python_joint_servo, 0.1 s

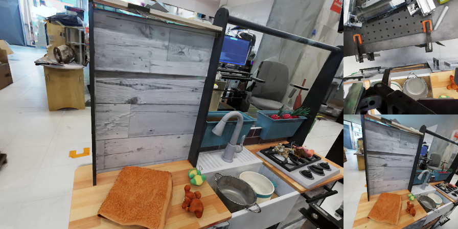R joints 3 -8 15 -134 -1 108 24, 381 112 534, -28 -13 -95, 10 98 -16, 90. Camera 261 481 514, 84 -38 -38, -35 -92 15
arm.servo_j([0.049, -0.148, 0.254, -2.342, -0.018, 1.889, 0.426])
arm.gripper.move(0.090)

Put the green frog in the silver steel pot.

arm.servo_j([0.049, -0.044, 0.261, -2.349, -0.061, 2.046, 0.432])
